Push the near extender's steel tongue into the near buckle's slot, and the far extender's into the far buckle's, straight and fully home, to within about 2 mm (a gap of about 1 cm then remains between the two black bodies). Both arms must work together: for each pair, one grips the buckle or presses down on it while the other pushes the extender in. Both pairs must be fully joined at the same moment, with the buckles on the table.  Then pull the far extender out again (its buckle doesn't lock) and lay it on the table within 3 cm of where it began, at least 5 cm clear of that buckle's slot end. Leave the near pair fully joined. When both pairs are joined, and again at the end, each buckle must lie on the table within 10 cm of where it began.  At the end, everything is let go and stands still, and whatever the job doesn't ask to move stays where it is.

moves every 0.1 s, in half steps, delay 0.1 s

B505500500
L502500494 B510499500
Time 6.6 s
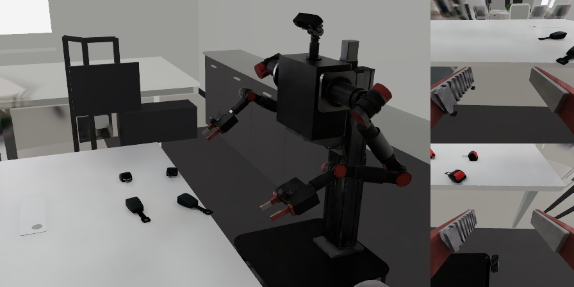C520 R486694798426560471464500593071e595677856 L542696606414538466464500593070e672683655 E500545

L502500494 B515499500
B518499500
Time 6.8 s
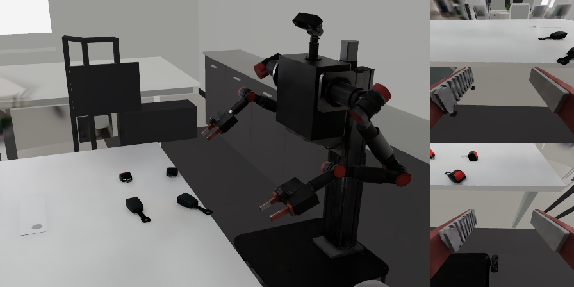C520 R485694798426560471464500593071e594677856 L541696605414538466464500593070e671683654 E500545

B518499500
B518499500
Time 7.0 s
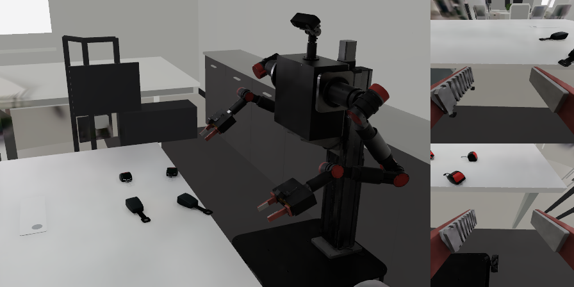C520 R482694797426560471464500593071e592677855 L539696605414538466464500593070e669683654 E500545

B518499500
B518499500
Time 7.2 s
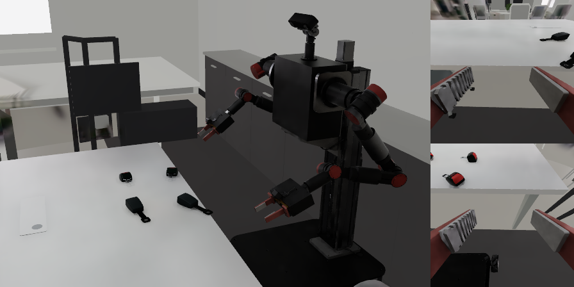C520 R480694796426560471464500593071e590677854 L536696604414538466464500593070e666683653 E500545

B518499500
B518499500
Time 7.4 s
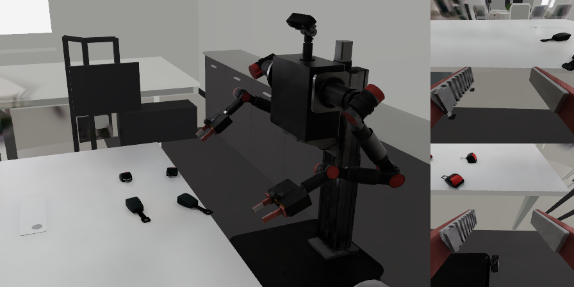C520 R478694795426560471464500593071e588677853 L534696603414538466464500593070e664683652 E500545

B518499500
B518498500
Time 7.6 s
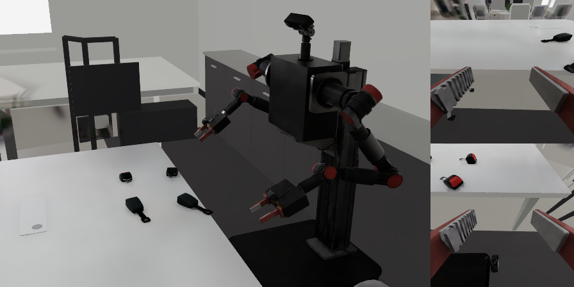C520 R476694794426560471464500593071e585677853 L532696602414538466464500593070e662683651 E500545

B518498500
B518498500
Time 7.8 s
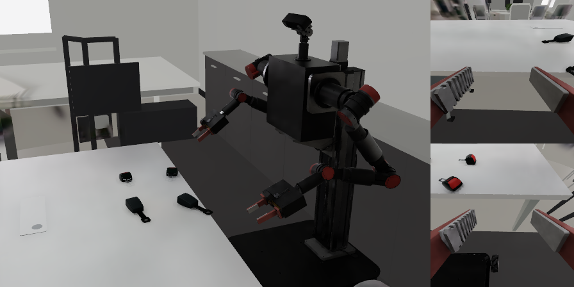C520 R473694794426560471464500593071e583677852 L530696601414538466464500593070e660683650 E500545

B518499500
B518499500
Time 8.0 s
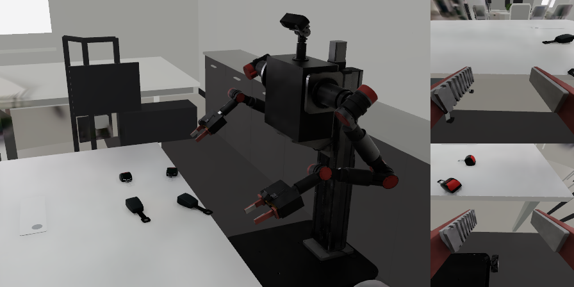C520 R471694793426560471464500593071e581677851 L527696600414538466464500593070e657683650 E500545

B518499500
B518499500
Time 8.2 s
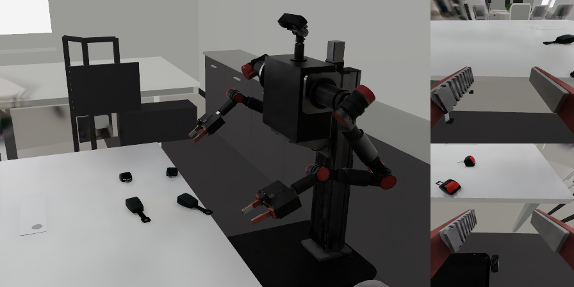C520 R469694792426560471464500593071e579677850 L525696600414538466464500593070e655683649 E500545

B519499500
B519499500
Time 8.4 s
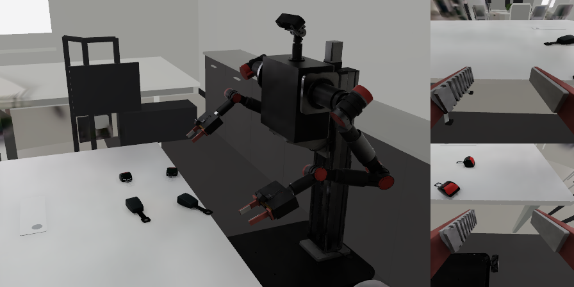C520 R467694791426560471464500593071e576677849 L523696599414538466464500593070e653683648 E500545

B519499500
B518498500
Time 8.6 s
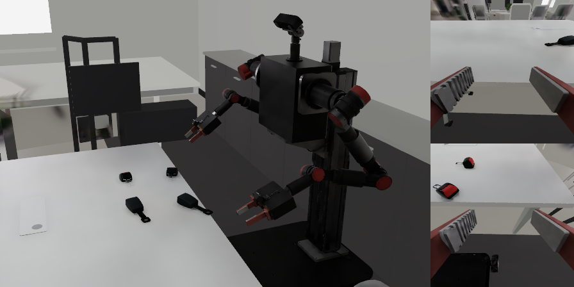C520 R464694790426560471464500593071e574677849 L520696598414538466464500593070e650683647 E500545

B518498500
B518498500
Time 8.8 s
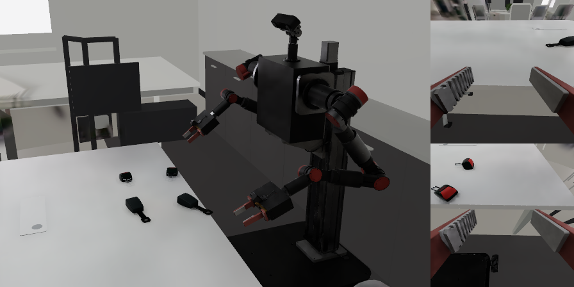C520 R462694789426560471464500593071e572677848 L518696597414538466464500593070e648683646 E500545

B518499500
B518499500
